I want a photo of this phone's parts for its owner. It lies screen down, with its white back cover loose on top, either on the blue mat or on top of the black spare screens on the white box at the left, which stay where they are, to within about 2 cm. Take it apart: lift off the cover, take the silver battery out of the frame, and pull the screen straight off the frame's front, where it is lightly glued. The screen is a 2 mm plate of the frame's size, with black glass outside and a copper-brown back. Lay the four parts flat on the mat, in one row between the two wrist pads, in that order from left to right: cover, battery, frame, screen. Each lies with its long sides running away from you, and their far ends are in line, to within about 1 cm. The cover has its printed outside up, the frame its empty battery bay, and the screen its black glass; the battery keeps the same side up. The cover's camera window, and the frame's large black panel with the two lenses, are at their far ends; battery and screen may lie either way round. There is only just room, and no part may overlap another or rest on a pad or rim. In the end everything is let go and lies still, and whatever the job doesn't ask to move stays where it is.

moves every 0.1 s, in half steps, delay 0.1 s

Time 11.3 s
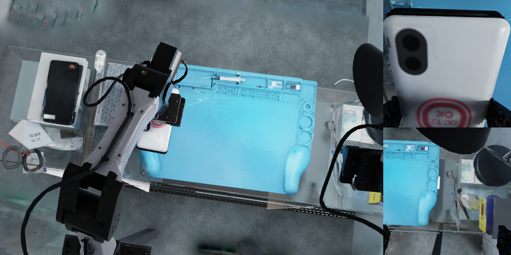C579 R582707279503587549600501492094 L480765305503600499598497482074

L545556493498490500490
L534564495496490503490
L527566494494490503490
L523566494494492503490
L519562495494492503490
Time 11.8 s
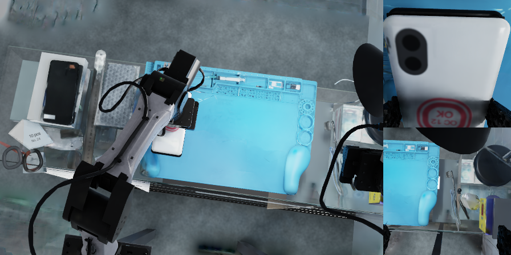C579 R582707279503587549600501492094 L487768304503600500599497485074

L517558495496494503490
L516554496496494503490
L513554494494496503490
L513556494494496503490
L511558494494496503490
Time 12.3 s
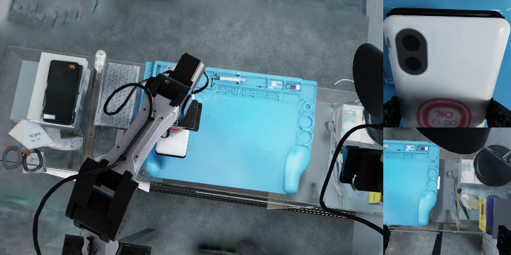C579 R582707279503587549600501492094 L489771304504600501599497486074

L509554495494496503490
L509550495494496503490
L509544495494496503490
L507544493494496503490
L507544493494496503490
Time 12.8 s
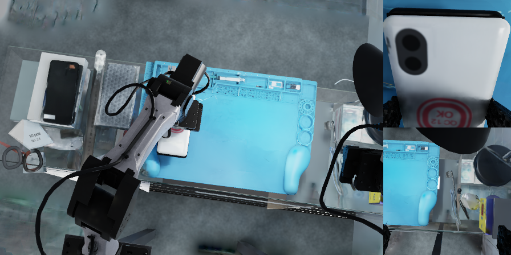C579 R582707279503587549600501492094 L490772304504600501599496486074

L507544493494496503490
L505538493494498503490
L503522495
L502506502
hold
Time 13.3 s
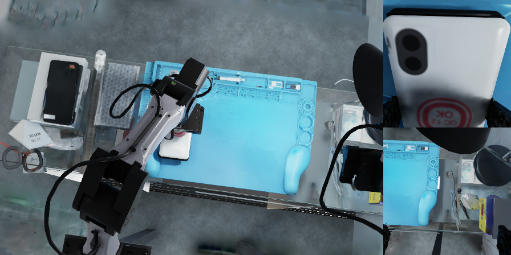C579 R582707279503587549600501492094 L491778303502600498599498488074

hold
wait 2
L511494494
L525490490502504500490
L552486484
L572484479504506499490
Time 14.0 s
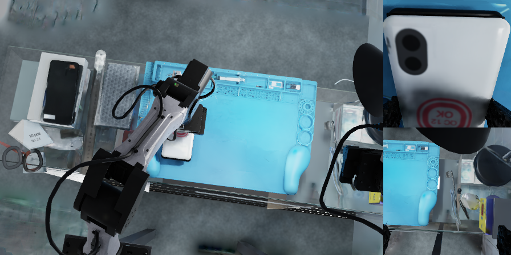C579 R582707279503587549600501492094 L493778302502600498599497487074

L568482483
L571482487504502501490
L571486487
L571490485500498502490
L576492478500500502490
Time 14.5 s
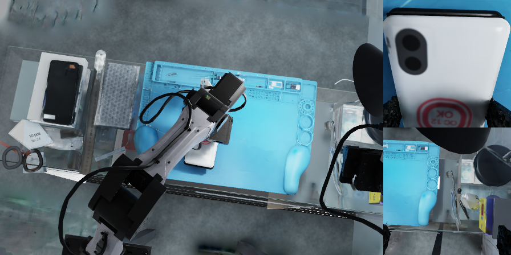C579 R582707279503587549600501492094 L509777297504600501598497481074

L573492476
L572492479501500504490
L564496482
L550498486501498504490
L535500489
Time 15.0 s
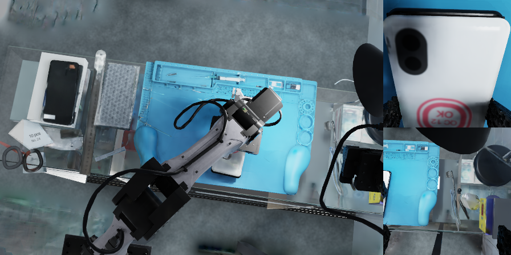C579 R582707279503587549600501492094 L525778292504600502597496478074

L525498494501498504490
L520496497
L516500500
L512502500
L508506501
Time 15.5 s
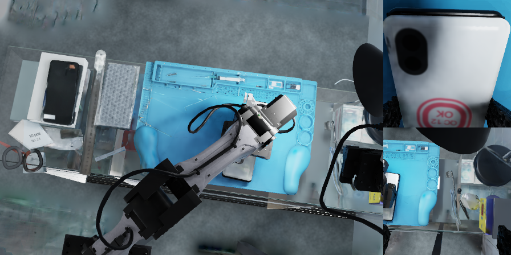C579 R582707279503587549600501492094 L531779290504600502597497478074

L510504502502500502490
L511500504
L509500507
L507502509
L508502511
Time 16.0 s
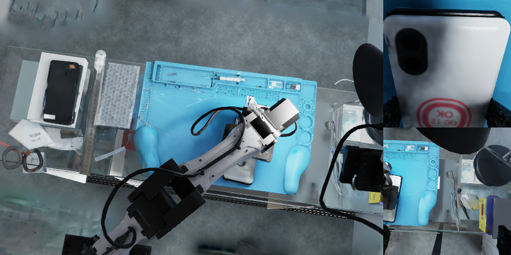C579 R582707279503587549600501492094 L532781289502600501597498478074

L506502511
L505500509
L505500509
L505500509
L505500509
L505500509
L505500509
L505500509
L503500508
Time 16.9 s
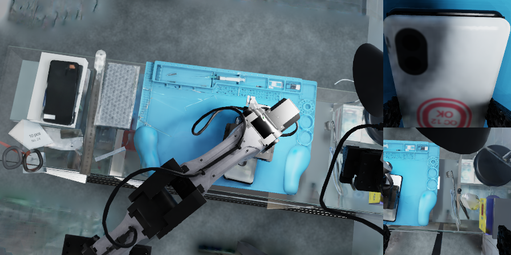C579 R582707279503587549600501492094 L532781289502600501597498478074

L503500506
hold
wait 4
L500500502500500500514
L500500502500500500510
L500500500500500500506
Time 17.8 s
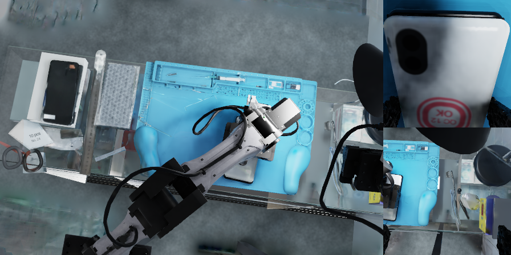C579 R582707279503587549600501492094 L533781290502600503597498478081

L495500493
L493500491
L493500491
L493502491
L493498491
L493492491
L491494493
L493494493
L493494493
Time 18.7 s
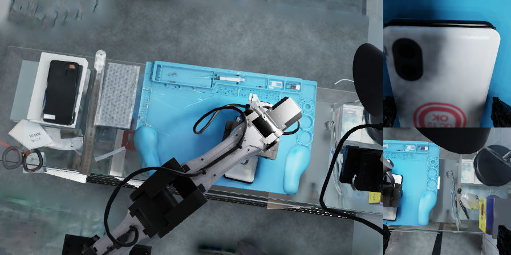C579 R582707279503587549600501492094 L534781291503600504597498478084

L495494493
L495494493
L493494493
L495494495
L497494496
L500494498
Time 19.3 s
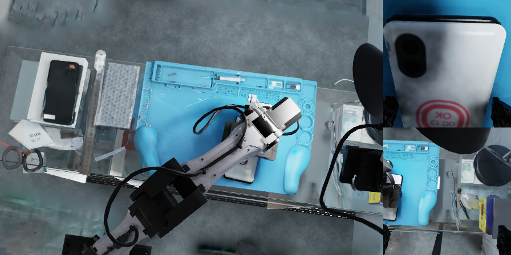C579 R582707279503587549600501492094 L533781290502600503597499478084

L502494498
L502494500
L502494500
L502494502
L504494499
L504494499
L502494500
L502494502
L502490502
L502488502
L502488502
L502488502
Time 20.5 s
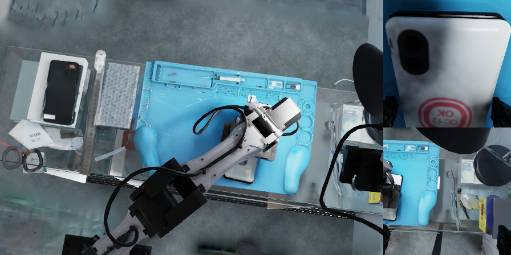C579 R582707279503587549600501492094 L532781290501600502597499478084

L504490501
L504490501
L503490504
L502490502
L502492502
L502494502
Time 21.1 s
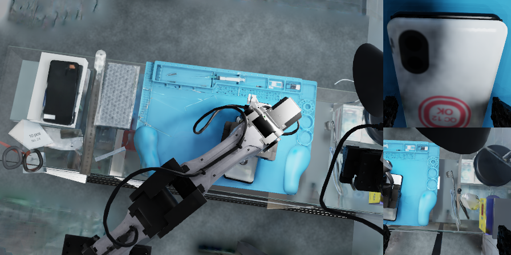C579 R582707279503587549600501492094 L532780290501600502597499478084

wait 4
L500502500
L500504498
L500506500
L500506500
L498506500
L500506500
L500506500
L500506498
L500506500
L500506500
L498506500
L500506498
L500506498
L500506498
L498506500
L498504500
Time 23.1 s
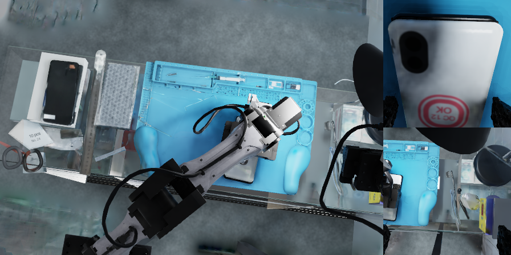C579 R582707279503587549600501492094 L533780290502600503597499478084

hold
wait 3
L500502498
L500502498500500500483
L500502500500500500483
L500500500500500500491
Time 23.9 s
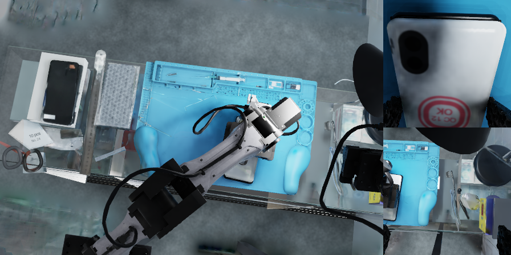C579 R582707279503587549600501492094 L532781290502600503597499478074

L500500502500500500495
L500500500500500500495
L500500500500500500495
L502500500500500500505
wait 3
L500494502
L500488500
L488472504
L475454508498498500500
L450444514498496500500
L426438520496494501500
L420446521
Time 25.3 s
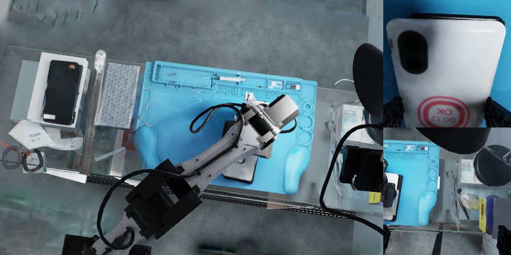C579 R582707279503587549600501492094 L530777291503600503598498480072

L411468514495498505500
L408488506491502505500
L402496505491504505500
L430494505492506503500
L435496510496506501500
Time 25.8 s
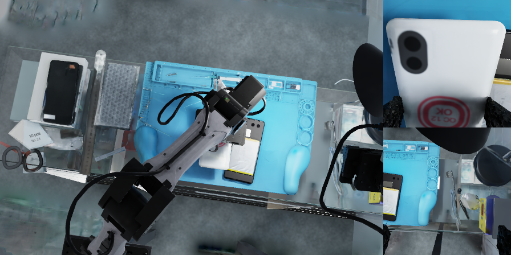C579 R582707279503587549600501492094 L513772297502600502599498487072

L437500510496506501500
L431508509496504501500
L444504515
L456506515
L470508513502506498500
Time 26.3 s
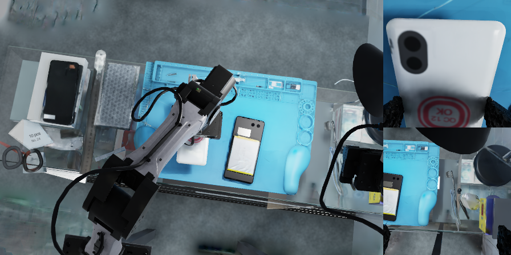C579 R582707279503587549600501492094 L500773299500600498599500490072

L473510510502506498500
L475508510
L477506510
L481504509502506498500
L487500508502506498500
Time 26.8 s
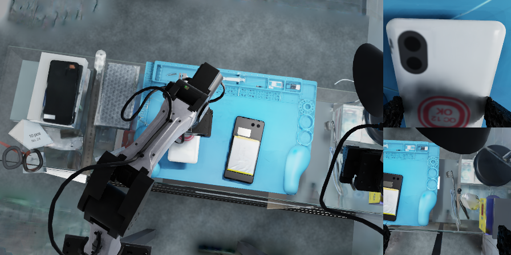C579 R582707279503587549600501492094 L495776300500600498599500490072

L489502506
L488506504
L486508502500504498500
L488504502
L492500503
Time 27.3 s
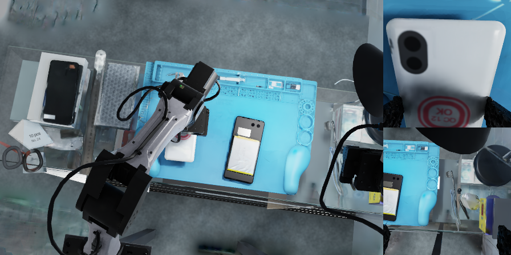C579 R582707279503587549600501492094 L493778301500600498599499490072

hold
hold
hold
hold
L496504501
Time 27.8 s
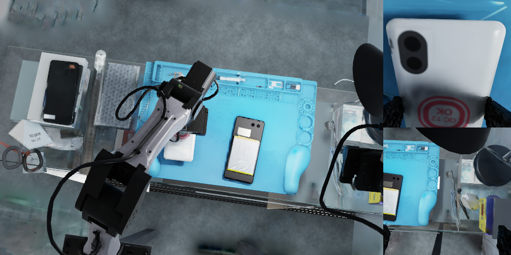C579 R582707279503587549600501492094 L493778302501600499599499489072

L494508501
L494512501
L494514503
L496518503
L499516504
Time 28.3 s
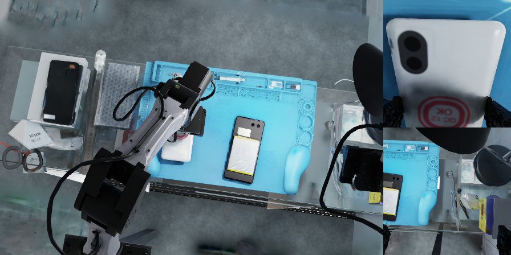C579 R582707279503587549600501492094 L492780302501600498599499488072

L498518502
L500518502
L498518500
L498516498
L498514498
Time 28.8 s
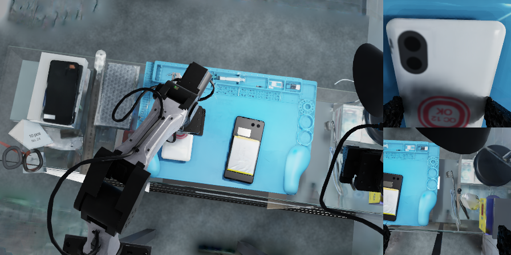C579 R582707279503587549600501492094 L492781302502600500599498488072

L498512498
L497512496
L497512496
L497512496
L499512496
L499512496
L499512496
L499510496
L499508496
L500504498
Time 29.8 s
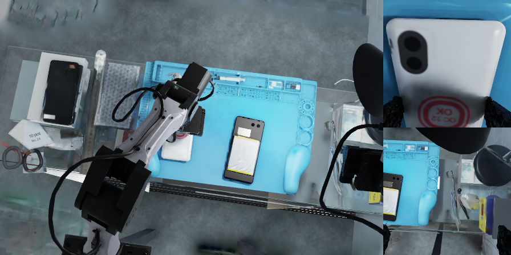C579 R582707279503587549600501492094 L491782302502600499599498488072

hold
hold
hold
L500500500500500500514
L500500500500500500509
hold
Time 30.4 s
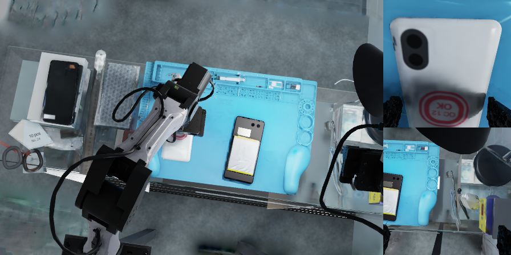C579 R582707279503587549600501492094 L491782302501600499599498488080

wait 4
L500494500
L500488500
L512466496
L523444492500502500500
L554424485500506500490
L584408479502506498490
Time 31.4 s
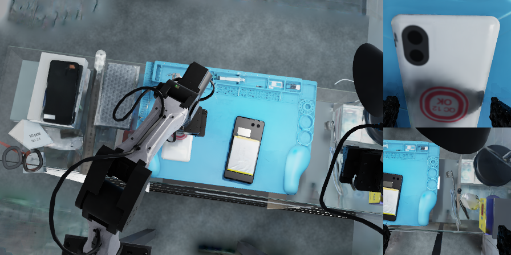C579 R582707279503587549600501492094 L492780302501600498599499487079

L598420469502506498495
L591440462
L579460459496496503500
L546476473495494505500
L548486472495494505500
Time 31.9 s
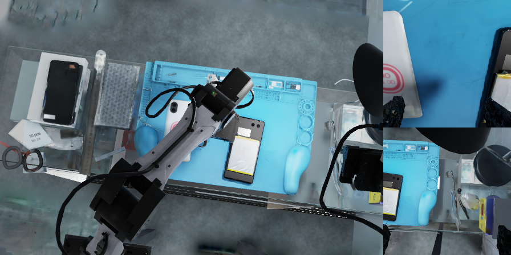C579 R582707279503587549600501492094 L511770298504600501598497479072

L557488473497494505500
L569486473498496502500
L559486477
L547490478
L536494484498496502500
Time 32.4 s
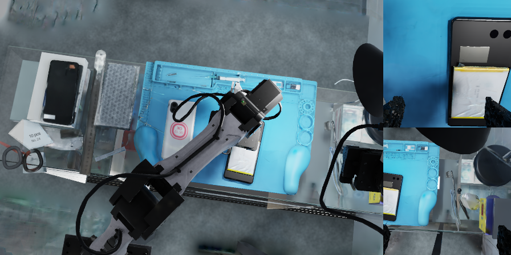C579 R582707279503587549600501492094 L523770293503600500597497477072

L532496487
L530496487
L528492486
L526490488
L519488491
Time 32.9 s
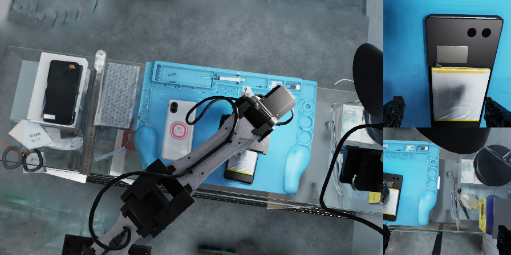C579 R582707279503587549600501492094 L529772292502600499597498477072

L515492492500498502500
L517494489
L519496489
L517494491
L511490494
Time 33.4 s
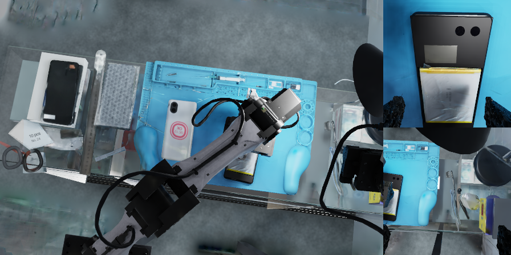C579 R582707279503587549600501492094 L531773290502600499597498476072

L508486497
L506486499
L506486499
L504488497
L499494496
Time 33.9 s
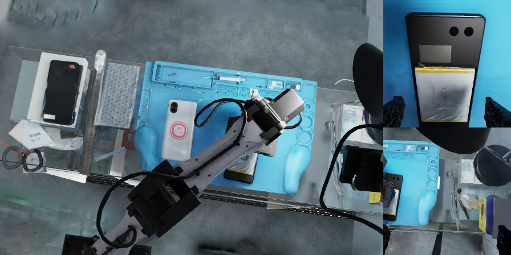C579 R582707279503587549600501492094 L533772290502600499597497477072

L497500496
hold
hold
hold
hold
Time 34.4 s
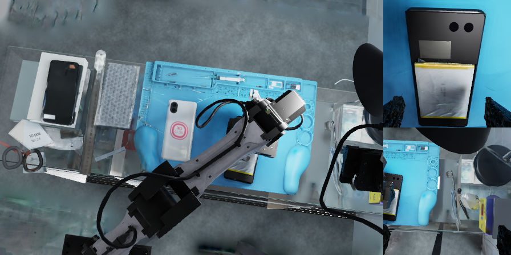C579 R582707279503587549600501492094 L533772290501600499598498478072

hold
L500510500
L500522498
L498532498
L498538498
L498540498502498500500
L502536502
L502534502
L502526502
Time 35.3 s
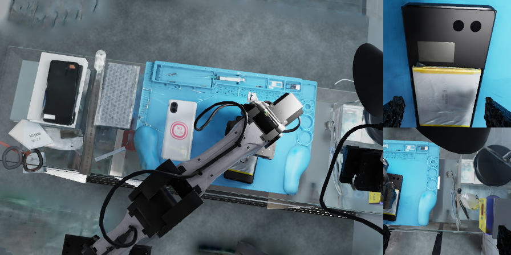C579 R582707279503587549600501492094 L532776289501600498598499479072

L500526502
L500528502
L500528502
L498524500
L498520500
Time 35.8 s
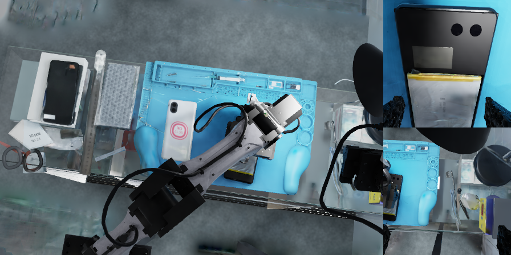C579 R582707279503587549600501492094 L532778289502600499598498479072

L498516500
L498516500
L498516500
L498512500
L500506502
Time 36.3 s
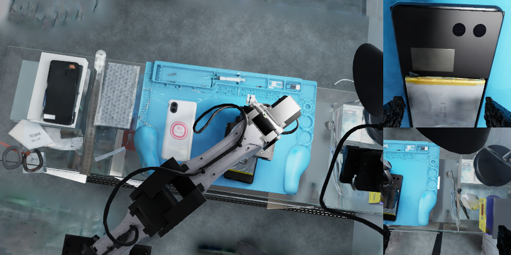C579 R582707279503587549600501492094 L532780289501600498598498479072

hold
hold
hold
hold
hold
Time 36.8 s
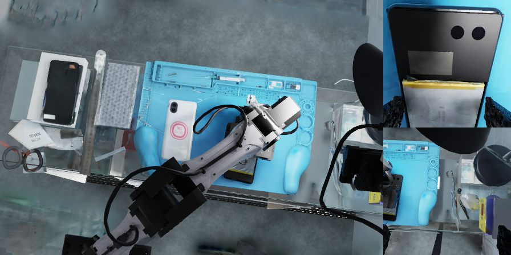C579 R582707279503587549600501492094 L532781289502600499598498479072

hold
L498498500500500500487
L500498500500500500487
L500498500500500500494
hold
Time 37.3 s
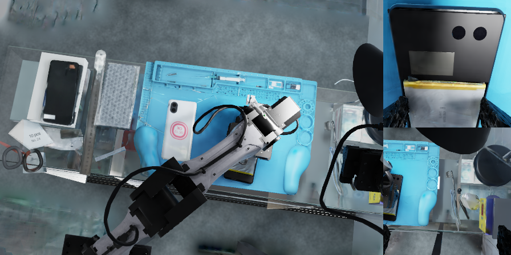C579 R582707279503587549600501492094 L532781289502600499598498479064

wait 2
L500482500500500500506
L500466500
L500466500
L500468500
L502470502
L502472502
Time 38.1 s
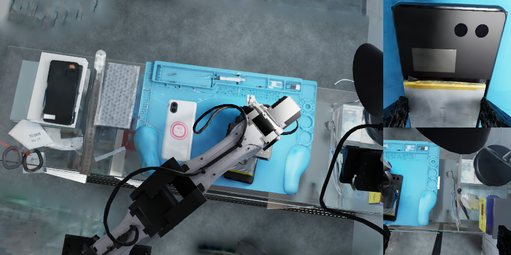C579 R582707279503587549600501492094 L532780289501600499598499479064

L502472502
L502472502
L504474501
L504478501
L504484501
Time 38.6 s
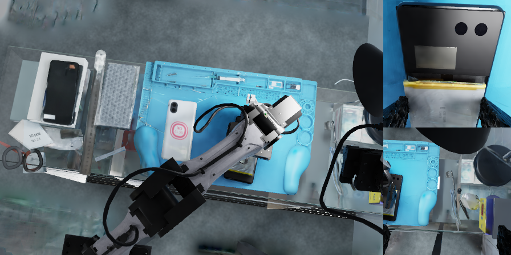C579 R582707279503587549600501492094 L532779289500600499598500479064

L502488502
L504488501
L504488501
L504488501
L504490501
L502494502
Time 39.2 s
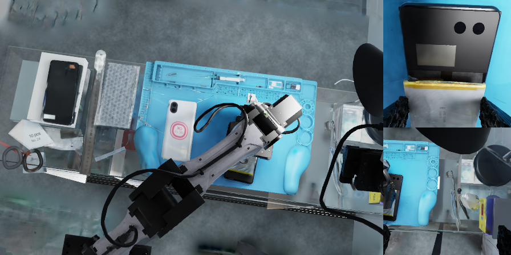C579 R582707279503587549600501492094 L532777289501600499598499479064

hold
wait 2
L495492507
L488484514498498498500
L468472531498494500500
L451466546498494500500
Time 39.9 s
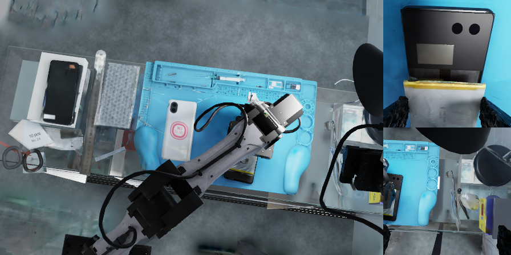C579 R582707279503587549600501492094 L532775289501600500598499479064

L447468547498494500500
L439482552498496500500
L439494550496498501500
L441502548
L452504540
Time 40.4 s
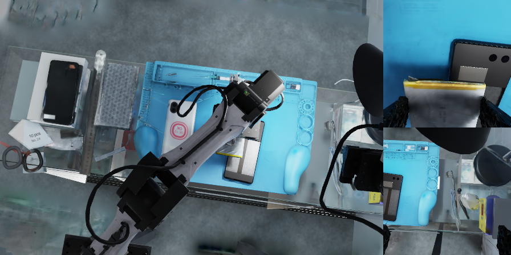C579 R582707279503587549600501492094 L522771300502600500599498487063

L462512532498502500500
L471520525
L473524522
L475528522498502500500
L477530522
